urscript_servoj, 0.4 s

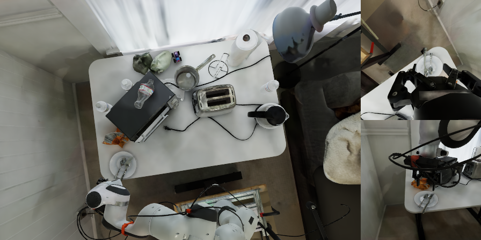R joints 48 29 16 -101 -8 130 105, 312 586 164, -3 2 -100, 62 79 0, 84. Camera 502 172 1474, 7 -2 -100, -20 -98 0
servoj([0.8300, 0.5023, 0.2721, -1.7708, -0.1462, 2.2652, 1.8297])
rq_move(3)

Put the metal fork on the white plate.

halt
